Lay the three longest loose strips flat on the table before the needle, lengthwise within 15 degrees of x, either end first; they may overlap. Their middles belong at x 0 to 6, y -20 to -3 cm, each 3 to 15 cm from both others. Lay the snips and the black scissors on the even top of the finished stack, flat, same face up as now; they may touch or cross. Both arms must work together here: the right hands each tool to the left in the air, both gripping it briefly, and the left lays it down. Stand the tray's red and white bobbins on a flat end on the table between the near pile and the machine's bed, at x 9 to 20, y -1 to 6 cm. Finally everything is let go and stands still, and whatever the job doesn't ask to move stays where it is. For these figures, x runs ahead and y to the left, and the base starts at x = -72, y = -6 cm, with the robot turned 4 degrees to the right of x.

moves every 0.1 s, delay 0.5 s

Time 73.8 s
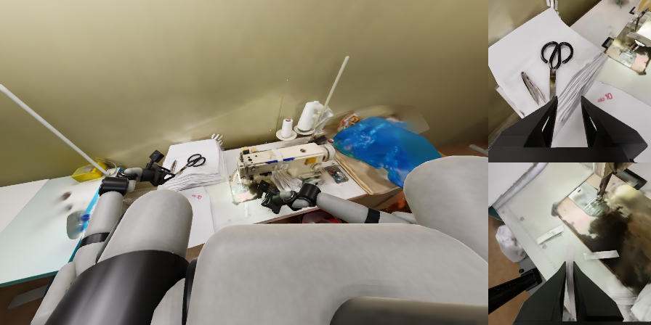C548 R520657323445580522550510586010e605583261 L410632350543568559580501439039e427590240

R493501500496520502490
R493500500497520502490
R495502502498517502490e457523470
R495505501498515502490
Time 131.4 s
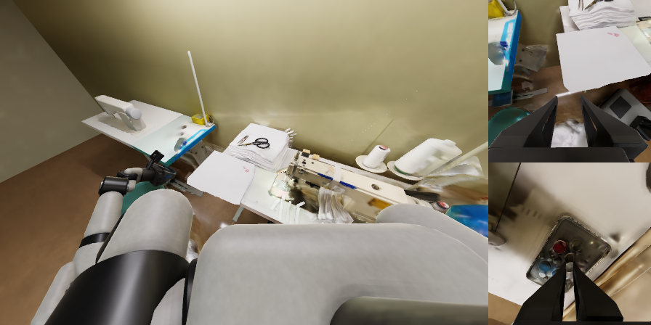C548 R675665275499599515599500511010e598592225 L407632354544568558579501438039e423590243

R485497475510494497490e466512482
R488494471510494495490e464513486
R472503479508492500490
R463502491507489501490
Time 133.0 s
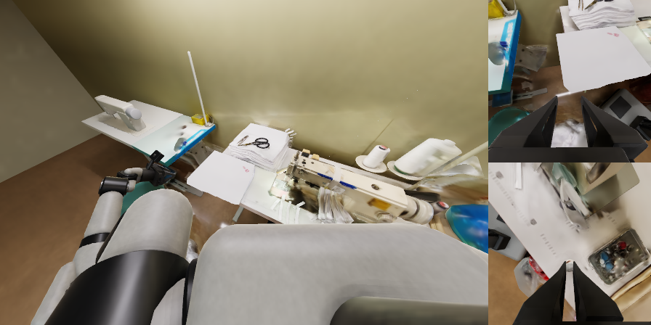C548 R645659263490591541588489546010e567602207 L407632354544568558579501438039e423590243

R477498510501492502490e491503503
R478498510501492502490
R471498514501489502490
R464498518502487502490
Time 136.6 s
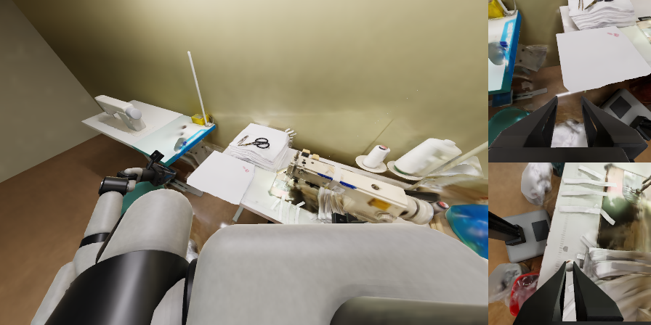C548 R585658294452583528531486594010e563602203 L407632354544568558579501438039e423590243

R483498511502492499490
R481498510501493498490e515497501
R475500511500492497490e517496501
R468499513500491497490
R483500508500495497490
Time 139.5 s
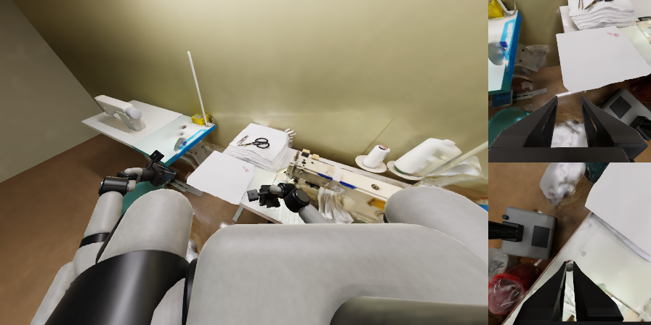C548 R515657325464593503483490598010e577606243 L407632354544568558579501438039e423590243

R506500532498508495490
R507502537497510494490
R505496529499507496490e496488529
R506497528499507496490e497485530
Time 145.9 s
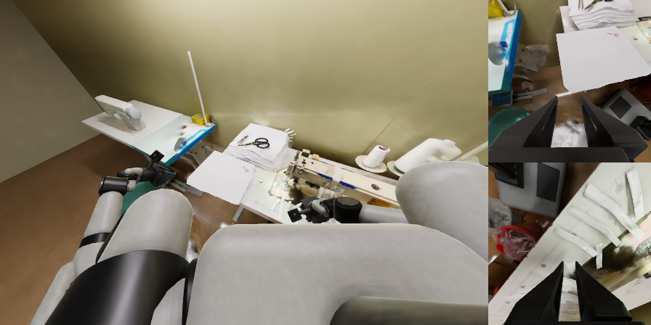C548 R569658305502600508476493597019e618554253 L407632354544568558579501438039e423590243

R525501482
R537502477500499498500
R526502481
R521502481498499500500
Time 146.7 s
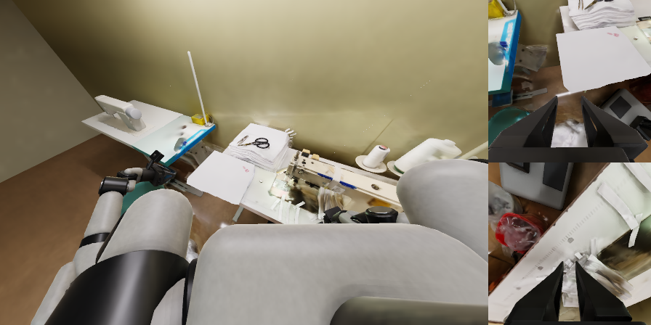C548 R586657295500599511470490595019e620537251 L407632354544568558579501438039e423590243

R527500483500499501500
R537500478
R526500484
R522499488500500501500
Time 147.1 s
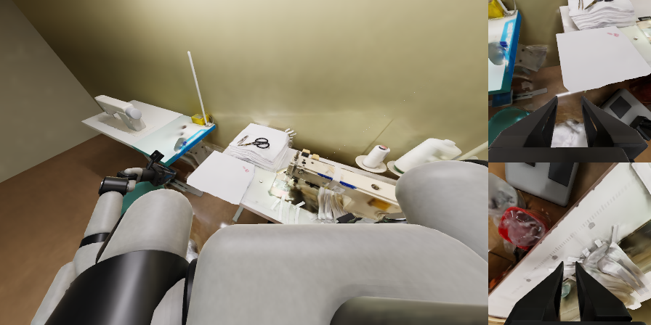C548 R596658288500599511469490594019e620531250 L407632354544568558579501438039e423590243

R526498488
R539498485
R528497491500501499500
R524497493501501501500
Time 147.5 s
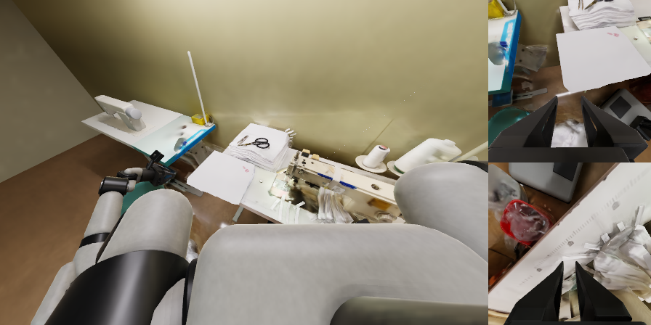C548 R607658283500599511467490594019e619527249 L407632354544568558579501438039e423590243

R528497491
R539497489501501500500
R525497493
R523498493501501501500
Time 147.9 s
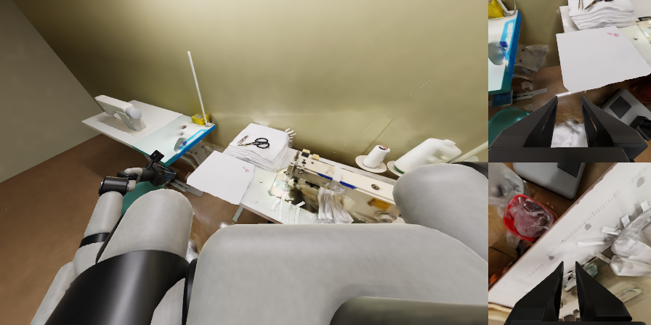C548 R618657278499599511467489594019e619525249 L407632354544568558579501438039e423590243

R527498492
R539497488501501500500
R523498492
R522499493
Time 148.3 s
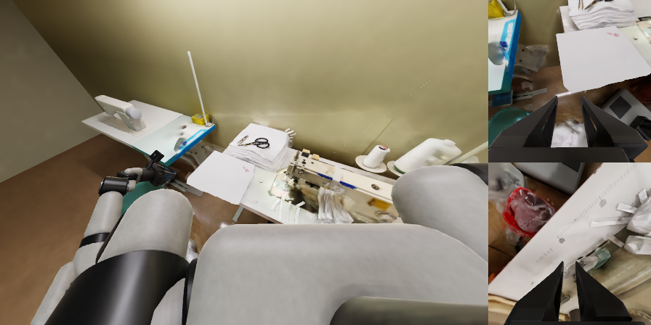C548 R629656275497599513467487593019e619525250 L407632354544568558579501438039e423590243

R525499494501500502500
R537498490
R523499491500500501500
R519501501501502501500
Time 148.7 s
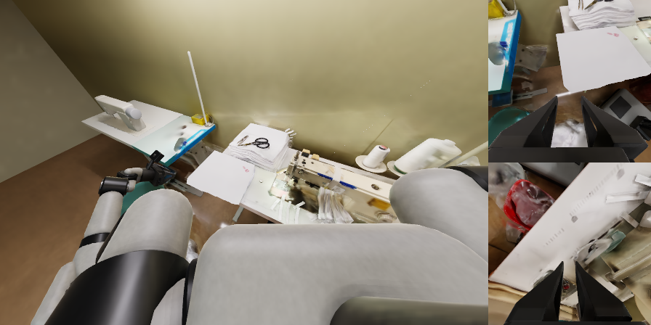C548 R641654272496599515468485594019e619527250 L407632354544568558579501438039e423590243

R523503509501504501500
R529501510501505499500
R524501511500506499500
R517503511500506500500
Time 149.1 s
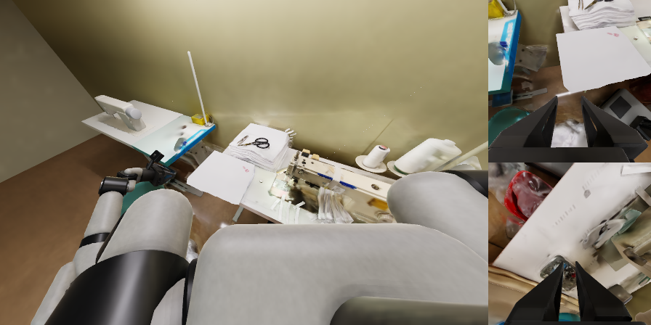C548 R653653270496599516469483594019e620531251 L407632354544568558579501438039e423590243

R511504513501505501500
R510504508500504500500
R509503506499503500500
R506502505499503500500
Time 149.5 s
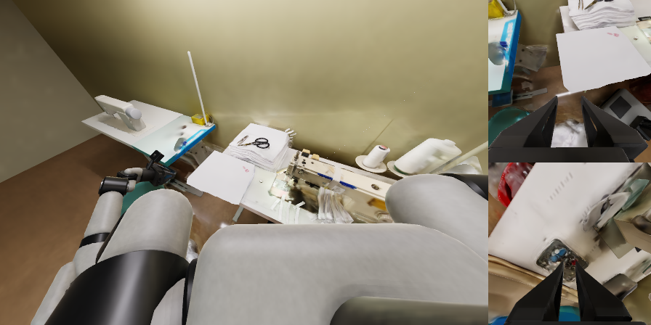C548 R663652274496598519473481594019e621536251 L407632354544568558579501438039e423590243

R505502503
R504502503500502500500
R505501504
R505502502499502500500
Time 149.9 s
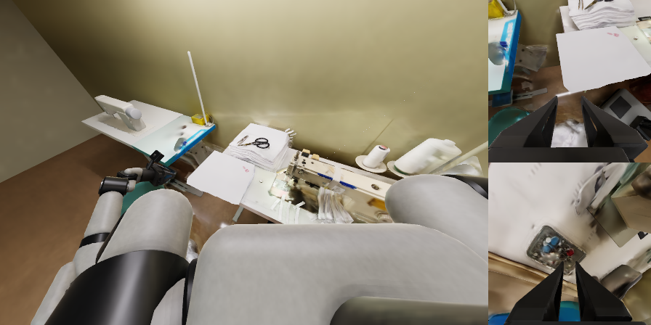C548 R669653280498598520479480596019e621542251 L407632354544568558579501438039e423590243

R505502503
R503502500499502500500
R500502498
R500502497
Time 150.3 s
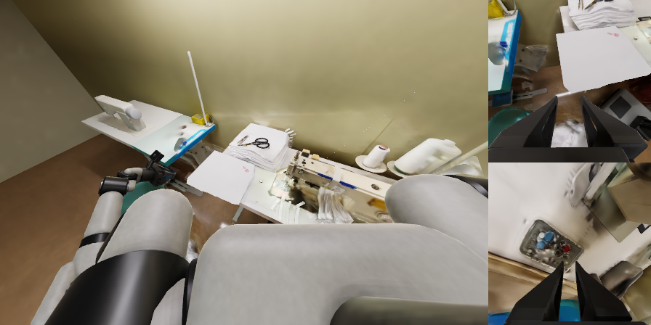C548 R671653282498598521481479596019e621544251 L407632354544568558579501438039e423590243

R500502496
R500502497
R500502497
R500501497
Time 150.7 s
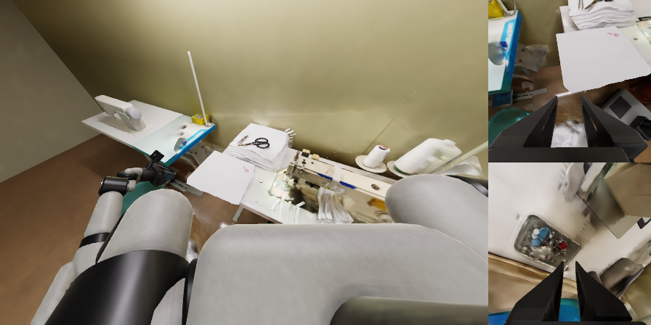C548 R672653284499598521483479596019e621546252 L407632354544568558579501438039e423590243

R500500498
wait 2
R499507499499496499500
R498513498498492499500
R497511500499494500500
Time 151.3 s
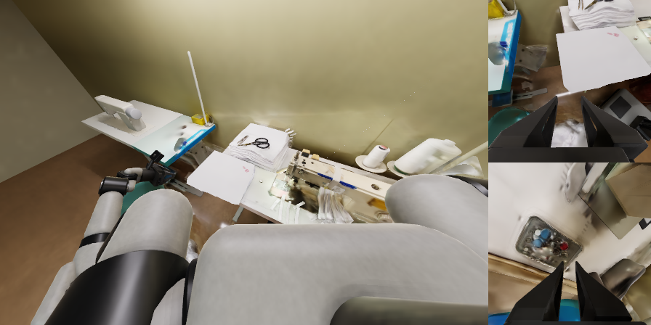C548 R672653284498598520483480597019e621547252 L407632354544568558579501438039e423590243

R496510500500496501500
R499508501500495500500
R498507501500496500500
R497508500500497500500
R498507501500496500500
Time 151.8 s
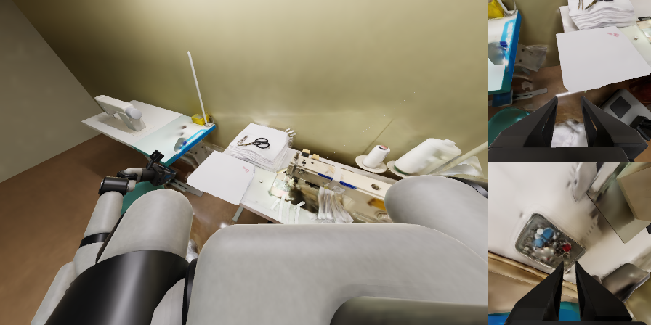C548 R672657283499598517477483596019e621550251 L407632354544568558579501438039e423590243

R499504501
R499504501
R499504501
R499503501
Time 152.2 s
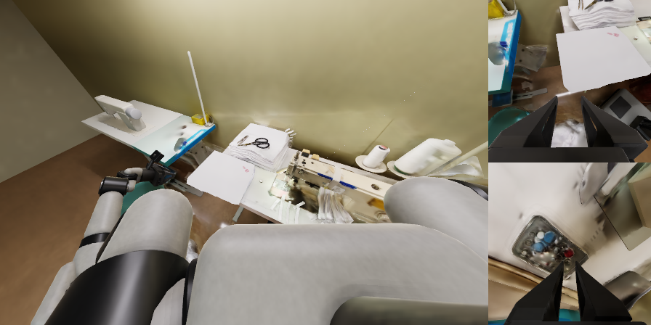C548 R672660282499599516473484595019e621554251 L407632354544568558579501438039e423590243

hold
hold
R501498501
R501498501
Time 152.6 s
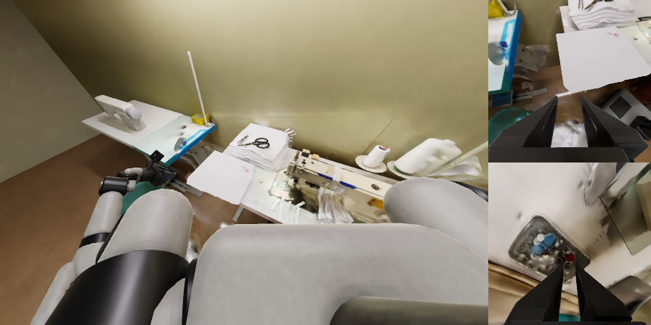C548 R672662283498599516470484594019e620557251 L407632354544568558579501438039e423590243

hold
hold
hold
R498500502
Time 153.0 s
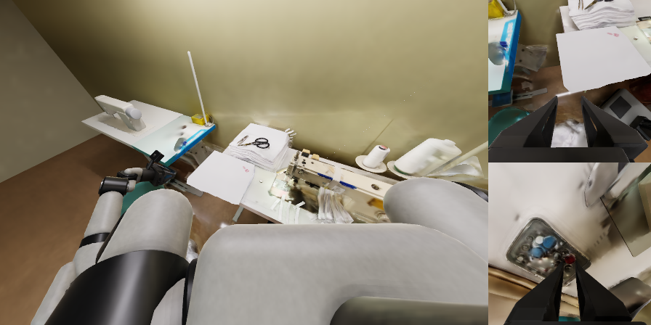C548 R671663283498599516470484594019e620558251 L407632354544568558579501438039e423590243

R497501502
R498502501
R499503502
R501503502
R500504501
R500505499
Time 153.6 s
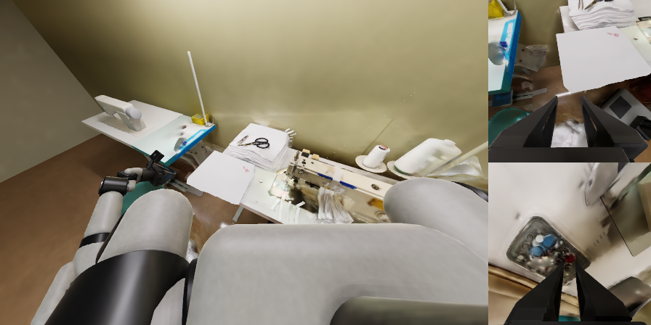C548 R671663282498599516470484594019e620558251 L407632354544568558579501438039e423590243

R499505499
R499505498
R500504497
R501502498
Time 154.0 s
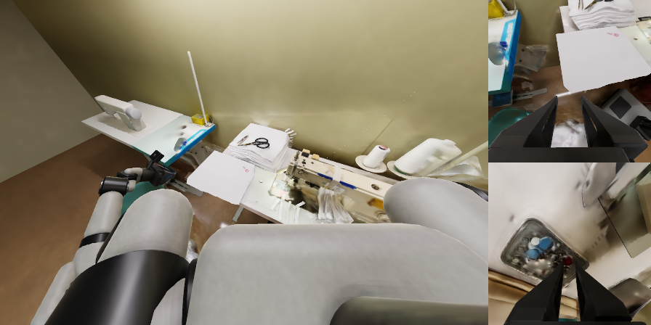C548 R671664284498598517470483594019e620559251 L407632354544568558579501438039e423590243

hold
hold
hold
hold
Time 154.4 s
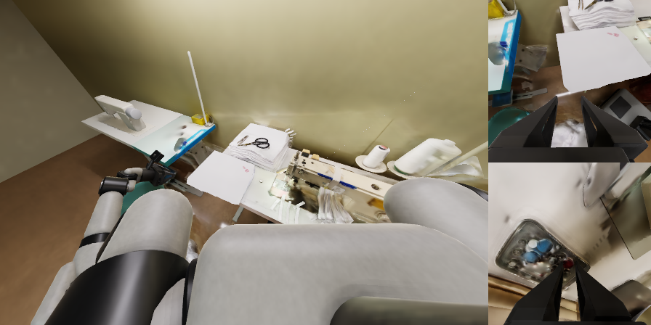C548 R671666284498598518470482594019e619561250 L407632354544568558579501438039e423590243

hold
hold
R500499500500500500480
R500499500500500500480
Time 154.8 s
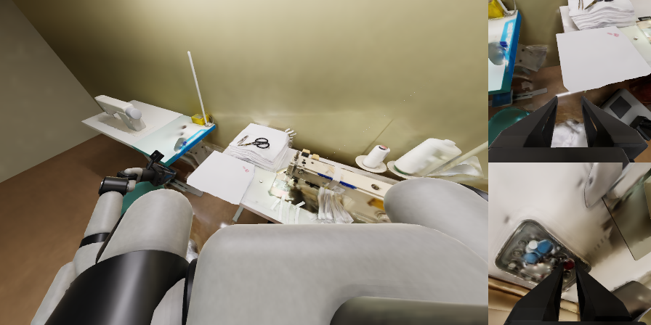C548 R671666284498598517470483594019e619562250 L407632354544568558579501438039e423590243

R500500500500500500488
R499500501500500500488
R500499500500500500488
hold
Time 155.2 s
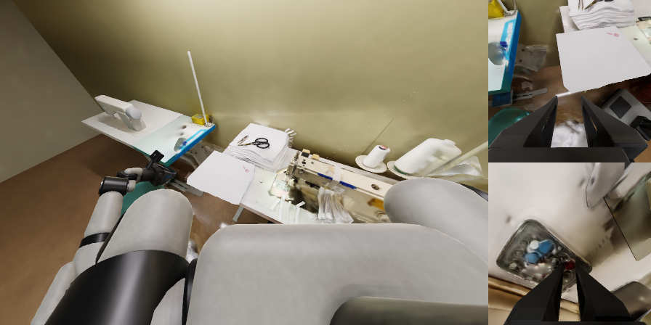C548 R671666283498599517470483594016e619562250 L407632354544568558579501438039e423590243

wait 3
R499497500
R499493500
R499484500
R499477501
R492476493502499498490
R485477490503498497490
R485483489502498498490
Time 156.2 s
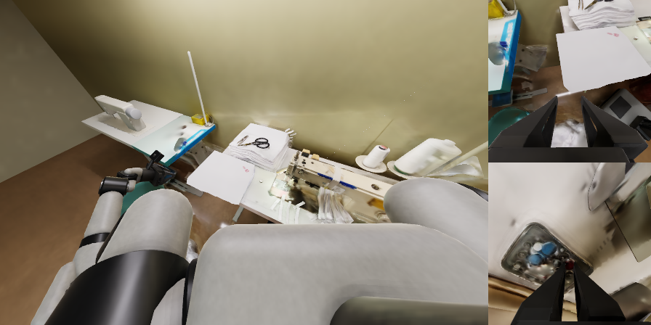C548 R670666282497599516470484594012e619560250 L407632354544568558579501438039e423590243

R486486490502498498490
R479488489503498499490
R473489483503498500490
R485491491503499499490
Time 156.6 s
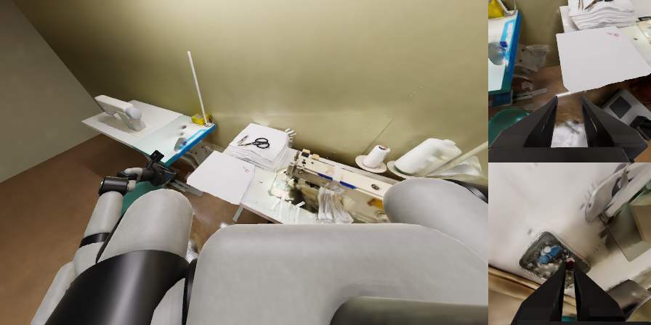C548 R665660278497599516470484594012e621548251 L407632354544568558579501438039e423590243

R483492497502498499490
R475492500503498499490
R469493496502498501490
R472496505502498500490
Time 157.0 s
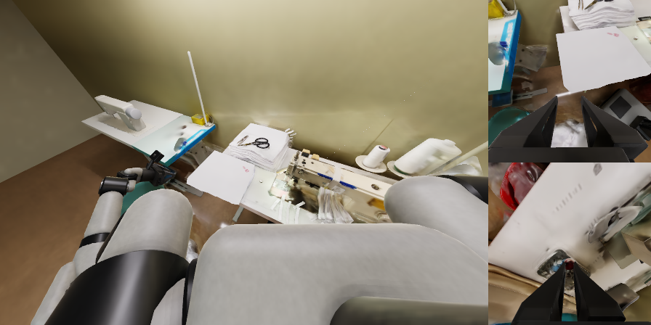C548 R656657270497598517467483593012e621535251 L407632354544568558579501438039e423590243

R471498516502497500490
R469499519501497501490
R481499510
R482500510
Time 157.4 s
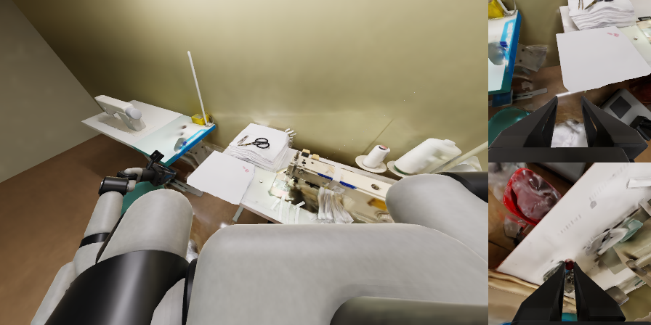C548 R646655266497598519466482592012e619528251 L407632354544568558579501438039e423590243

R477501514500498499490
R466502520501497502490
R477502514
R479501514
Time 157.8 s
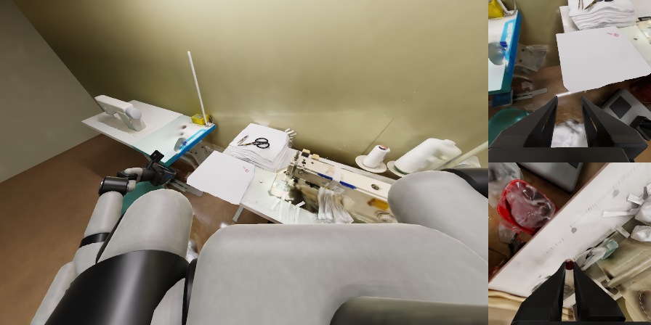C548 R633655271494598521464479591012e619525250 L407632354544568558579501438039e423590243

R474501517500498500490
R466502520501497502490
R477502515
R478501515
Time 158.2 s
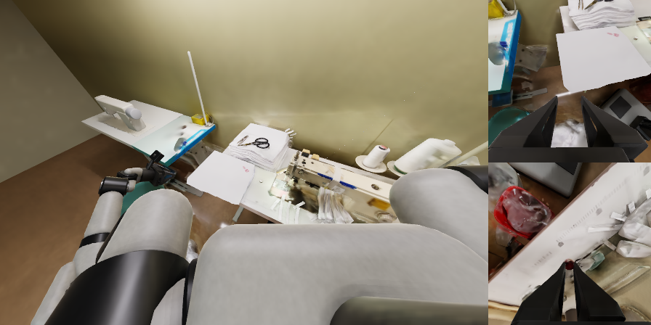C548 R623655276492598520463479590012e619524250 L407632354544568558579501438039e423590243

R474501519501498500490
R466501522501497502490
R476500517501497501490
R478500517
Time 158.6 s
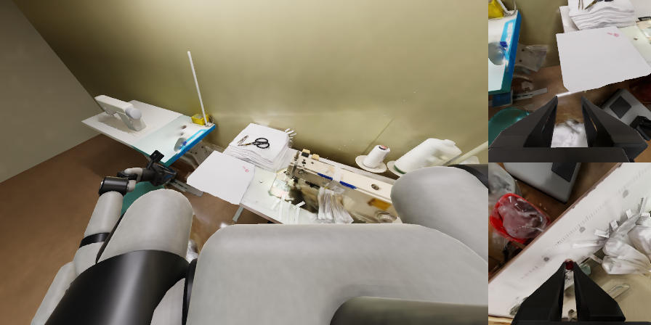C548 R613656280491598519462479590012e619525250 L407632354544568558579501438039e423590243

R474501520501498500490
R465501524502497502490
R476500518502498501490
R478499516502498500490
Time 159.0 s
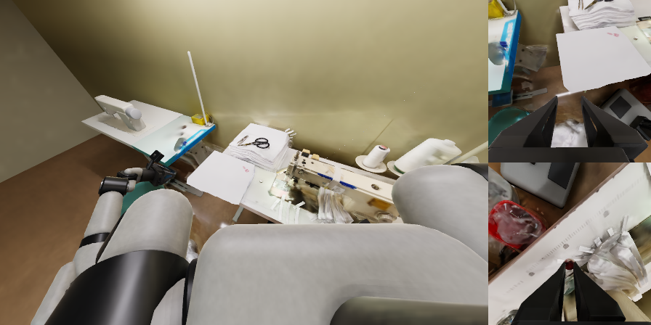C548 R602658285489598518461479589012e619528250 L407632354544568558579501438039e423590243

R474498520
R466498525502498501490
R474498519502498501490
R479497518503498500490
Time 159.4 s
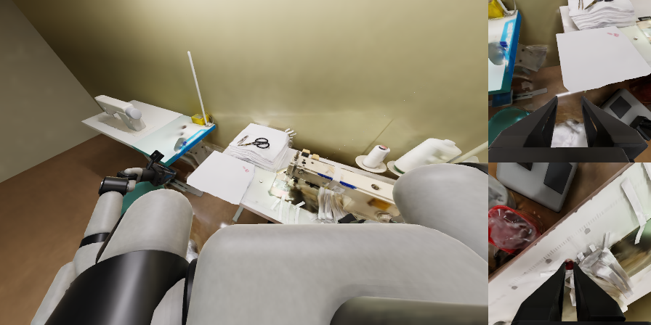C548 R592659291487598518459478589012e620532250 L407632354544568558579501438039e423590243

R474497520503498499490
R466496524503498500490
R474496519
R478496519503499499490e495512509
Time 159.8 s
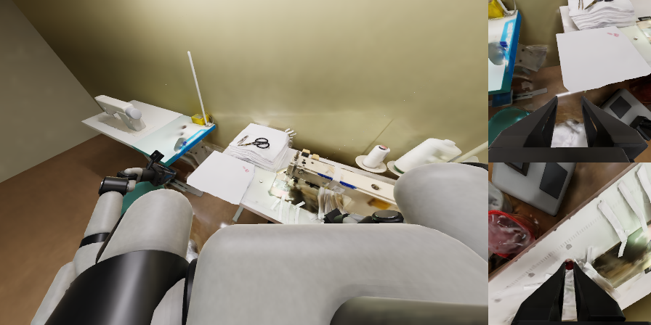C548 R581659297486597518457478588012e620538250 L407632354544568558579501438039e423590243

R475496521503499498490e493515512
R467494528504498499490
R478495523503498500490
R478497518
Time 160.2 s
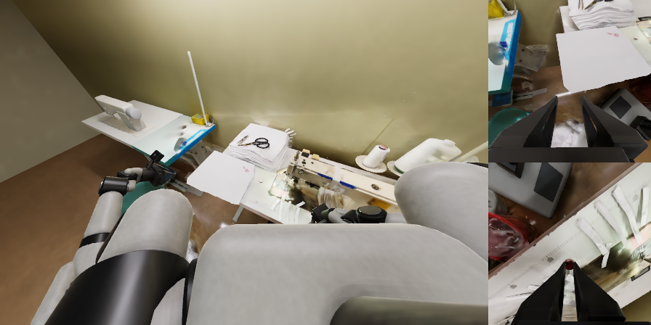C548 R571659302486597519456477586012e620545252 L407632354544568558579501438039e423590243

R476498520502499499490
R468497527503498499490
R478497519
R483497523
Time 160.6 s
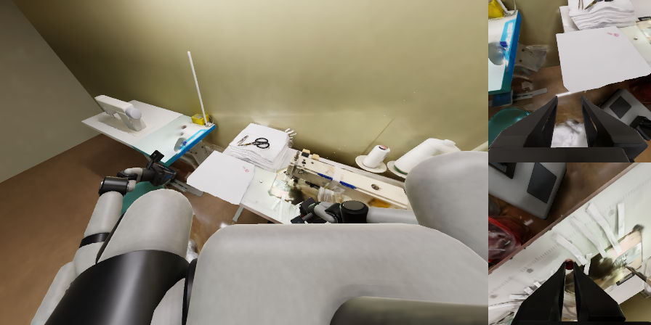C548 R560658309487597521454475585012e617552255 L407632354544568558579501438039e423590243

R484498528501499497490
R476497535501498498490e482519522
R481495525e487510517
R484496524500499499490
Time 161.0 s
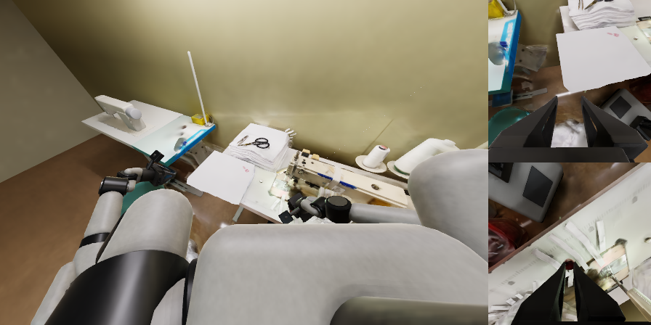C548 R549658314486597520452475584012e614560259 L407632354544568558579501438039e423590243

R482500524497498498490
R476500532498498499490
R481495526
R483495525500499499490
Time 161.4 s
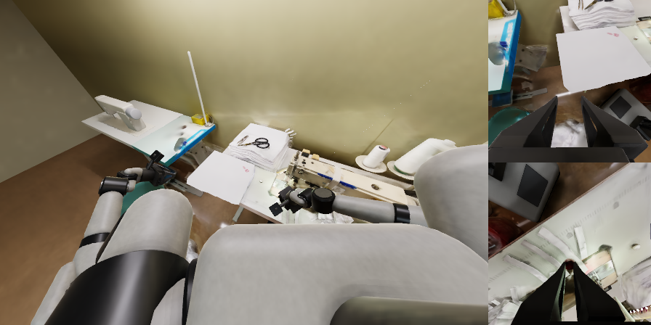C548 R541657326487597522449475583012e608568265 L407632354544568558579501438039e423590243

R482499527497498498490
R477498535498497499490
R481493527
R483496523500499499490
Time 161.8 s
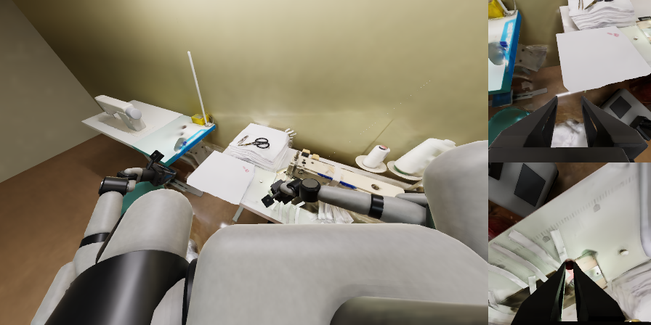C548 R535659333489598517448480583012e603572271 L407632354544568558579501438039e423590243

R485501523498499498490
R484500525499498499490
R485495522
R492501516500499499490
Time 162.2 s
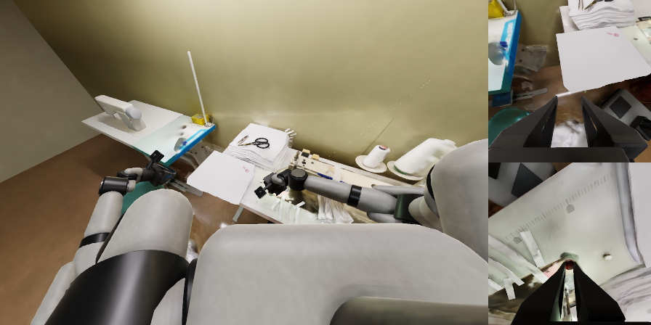C548 R527658344490599514445483582012e594577279 L407632354544568558579501438039e423590243

R496507511
R497507509
R496504508
R498501506
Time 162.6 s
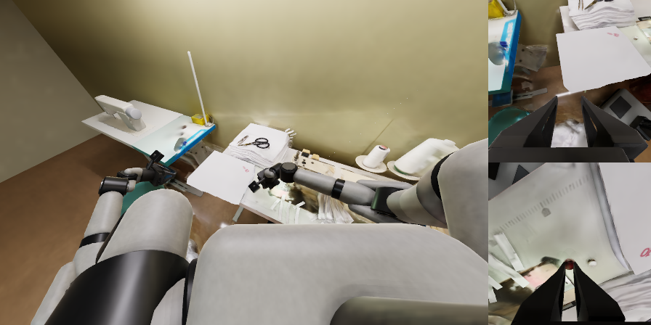C548 R523660350492599511443487581012e587579284 L407632354544568558579501438039e423590243

R500502505
R501504505
R501506504
R500505504
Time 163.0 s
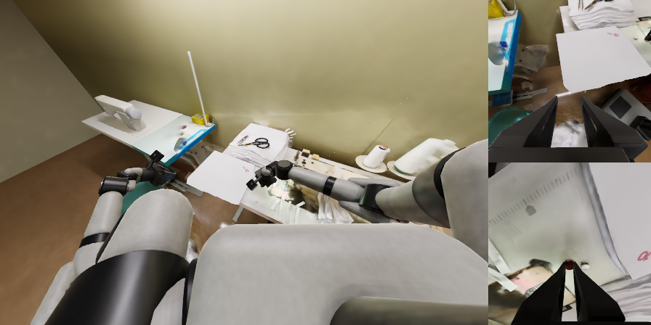C548 R521663353493599509443488581012e583580286 L407632354544568558579501438039e423590243

R500503504
R500501504
R500499504
R501499504
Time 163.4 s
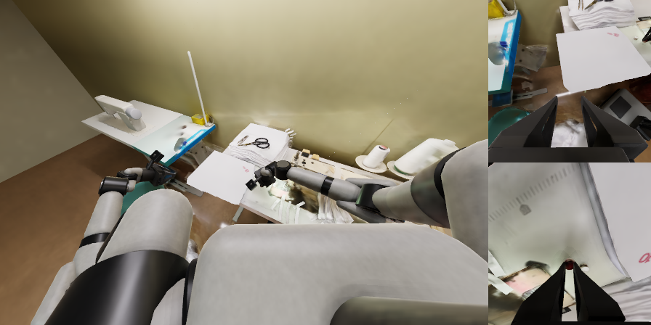C548 R521664354493599509442488581012e581580287 L407632354544568558579501438039e423590243

R501499504
R501499504
R500499502
hold
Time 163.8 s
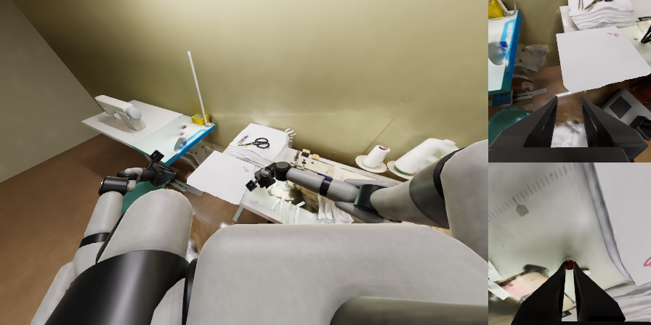C548 R520666354493599509442488581012e580581287 L407632354544568558579501438039e423590243

hold
R500499501500500500514
R500499501500500500512
R500499500500500500510
hold
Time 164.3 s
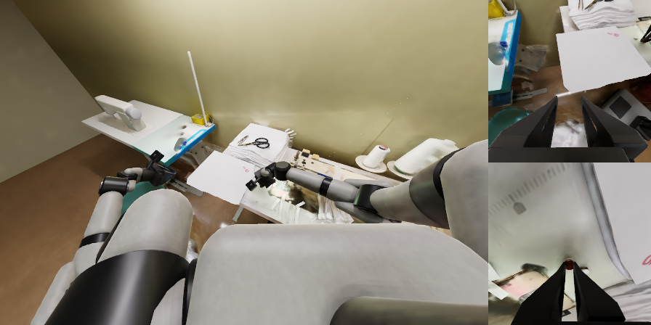C548 R521666355493599510443488581012e580581287 L407632354544568558579501438039e423590243

hold
hold
R501496501
R501492501
R500481498
